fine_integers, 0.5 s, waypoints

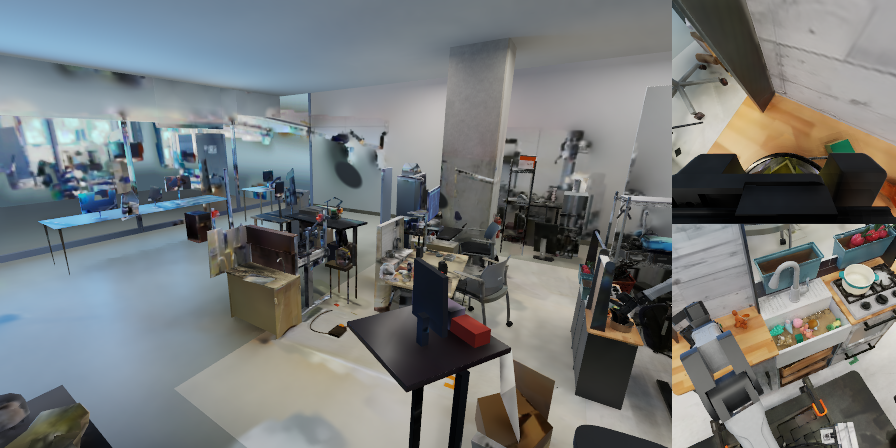R 579 143 189, 51 39 -76, 50 -86 -11, 37. Camera 1027 2990 1475, 56 -79 -25, -81 -58 0
57904,14267,18896,-26372,-6567,-9138,3712

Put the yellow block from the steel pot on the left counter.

57249,13092,25099,-26284,-6589,-9400,3282
